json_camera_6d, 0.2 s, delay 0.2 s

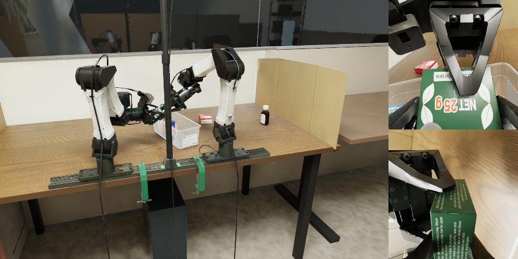R -138 -92 1328, -77 63 -10, 39 60 70, 22. L -163 -83 1325, 84 -13 52, 51 50 -70, 61. Camera 577, 0 -93 -36
{"right": {"position": [-0.138, -0.092, 1.328], "rotation": [-0.501, -0.497, 0.708, 0.395, 0.597, 0.698], "gripper": 0.022}, "left": {"position": [-0.163, -0.083, 1.325], "rotation": [0.169, -0.856, -0.488, 0.509, 0.500, -0.701], "gripper": 0.061}}

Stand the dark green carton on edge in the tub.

{"right": {"position": [-0.138, -0.093, 1.329], "rotation": [-0.493, -0.499, 0.713, 0.402, 0.596, 0.695], "gripper": 0.014}, "left": {"position": [-0.163, -0.084, 1.325], "rotation": [0.169, -0.854, -0.492, 0.512, 0.503, -0.697], "gripper": 0.085}}
